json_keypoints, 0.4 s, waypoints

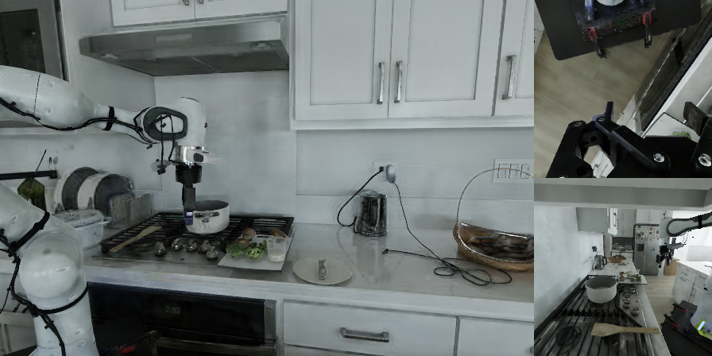R 317 22 233, -11 -6 -99, 26 96 -9, 87. Camera 50 -806 496, 54 82 -16, 83 -55 -1
{"arm": {"points": [330.6, 29.3, 351.6, 302.9, -29.1, 237.2, 331.2, 73.7, 227.9]}}

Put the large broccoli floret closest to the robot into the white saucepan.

{"arm": {"points": [477.4, 77.2, 308.6, 461.0, 20.7, 191.1, 479.6, 126.0, 186.6]}}
